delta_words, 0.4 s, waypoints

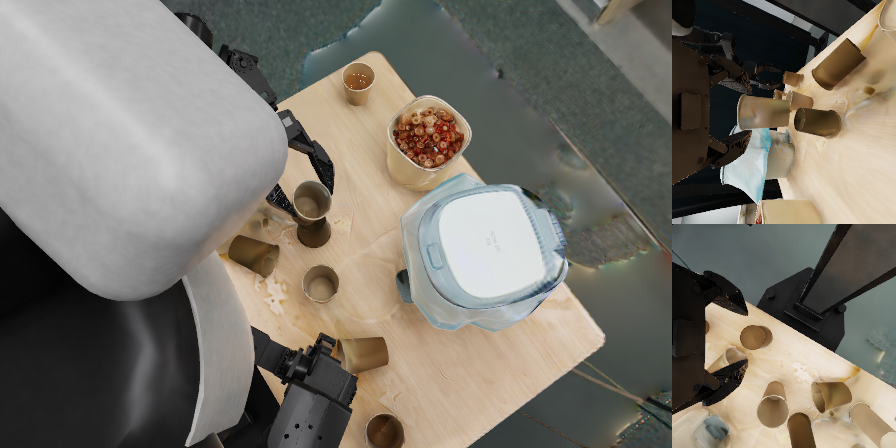R -52 947 21, -12 99 6, 45 0 90, 84. L -39 850 301, 49 40 -77, 80 16 59, 70. Camera 1041, 0 95 30, 100 0 0

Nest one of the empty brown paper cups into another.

R right 0 tipaway 0 close 1 L right 4 up 7 near 54 tipnear 6 cw 12 tipright 14 close 12
